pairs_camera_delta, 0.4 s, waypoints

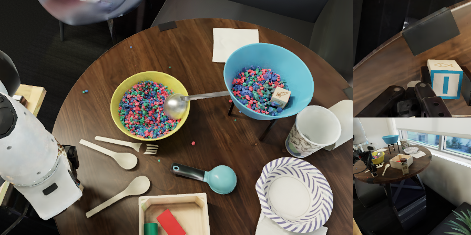R -219 150 644, -1 44 90, 14 -89 44, 33. Camera 668, 0 -45 -89

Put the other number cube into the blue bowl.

position x=+1 y=+2 z=+4 rotation rx=-0.1 ry=+0.8 rz=-0.1 grip=-33
